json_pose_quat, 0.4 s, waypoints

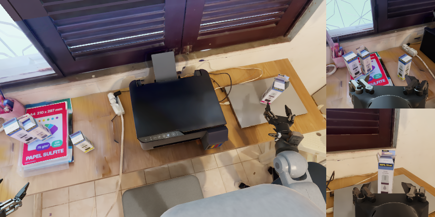R 412 -584 148, 87 -40 -30, -41 -91 4, 77. L 299 467 277, 78 -28 -56, -35 -94 -3, 89. Camera 118 13 985, 42 -10 -90, -22 -97 0
{"right": {"position": [0.412, -0.584, 0.148], "rotation": [0.138, 0.789, -0.159, 0.577], "gripper": 0.077}, "left": {"position": [0.299, 0.467, 0.277], "rotation": [0.073, 0.869, -0.164, 0.461], "gripper": 0.089}}

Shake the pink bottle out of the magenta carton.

{"right": {"position": [0.445, -0.599, 0.129], "rotation": [0.167, 0.762, -0.218, 0.587], "gripper": 0.076}}
